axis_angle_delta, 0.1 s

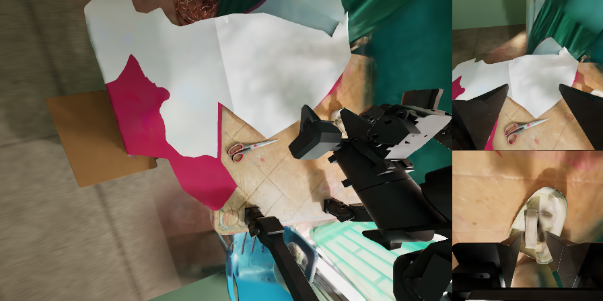R 364 -216 66, 9 -10 -99, 70 -70 13, 40. L 354 195 299, 79 -2 -61, -1 -100 2, 86. Camera 298 445 515, -7 -25 -97, 2 -97 25

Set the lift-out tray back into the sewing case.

right position: -0.1 0.0 -1.0; rotation: 0.85 0.01 0.52 0.2; gripper: 4.0
left position: 0.0 0.0 0.0; rotation: 0.40 -0.89 0.24 0.1
